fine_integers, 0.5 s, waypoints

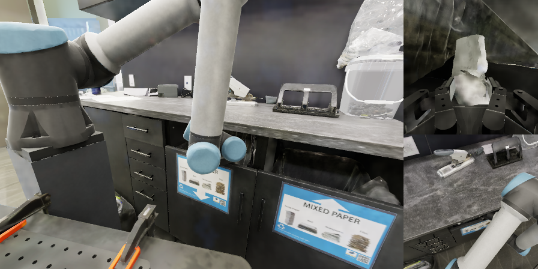R 519 -171 -126, 77 58 -26, -63 73 -25, 47. Camera -152 -470 150, 83 46 -32, 49 -87 2
51853,-17071,-12630,-8042,16575,2633,4698

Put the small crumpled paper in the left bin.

51833,-16979,-12643,-8038,16579,2643,8481
